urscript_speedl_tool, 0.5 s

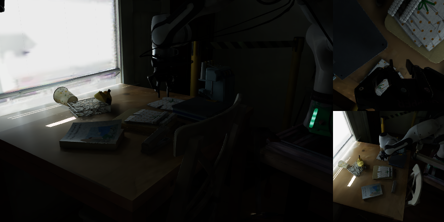R -15 355 1260, 2 100 2, -98 2 -21, 38. Camera 449, 0 33 95, 100 0 0

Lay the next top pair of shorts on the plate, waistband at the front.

speedl(in_tool([0.124, 0.027, 0.005, -0.01, 0.01, 0.46]), a=5)
rq_move(144)
